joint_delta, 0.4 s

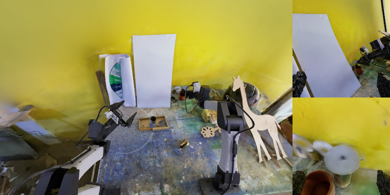R joints -7 133 88 25 -17 -6, 641 -342 111, 92 18 -34, 19 -98 0, 93. L joints -11 77 29 65 37 5, 341 138 310, 63 -74 24, -70 -67 -26, 93. Camera -59 71 810, 68 -5 -73, -9 -100 -2

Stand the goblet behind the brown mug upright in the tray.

R505551579468504501501 L500500500500500500501
